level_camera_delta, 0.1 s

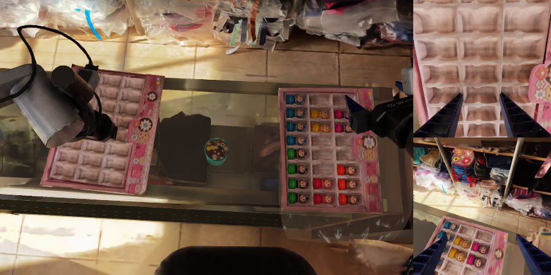R 308 698 288, -24 59 77, 96 3 28, 103. L -253 835 247, 3 99 17, 99 0 -15, 55. Camera 855, -1 96 27, 100 1 0

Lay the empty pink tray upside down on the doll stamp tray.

L500495500500499498487
